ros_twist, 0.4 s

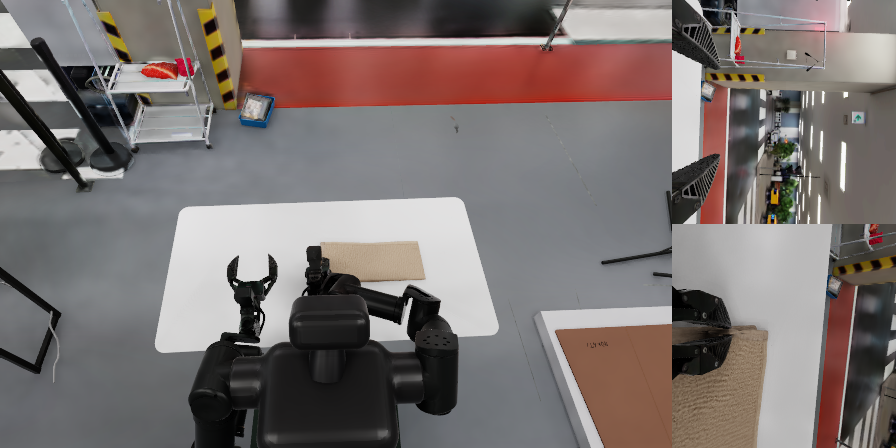R 529 14 33, 78 -6 -62, 0 -100 10, 9. L 465 229 227, 100 3 7, 3 -100 4, 95. Camera -180 4 1374, 54 -3 -84, -3 -100 2

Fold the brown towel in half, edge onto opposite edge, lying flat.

right_twist: {linear: {x: 0.001, y: 0.001, z: 0.000}, angular: {x: 0.00, y: 0.00, z: 0.00}}
right_gripper: {position: 0.000}
left_twist: {linear: {x: 0.000, y: 0.000, z: 0.000}, angular: {x: 0.00, y: 0.00, z: 0.00}}
left_gripper: {position: 0.095}
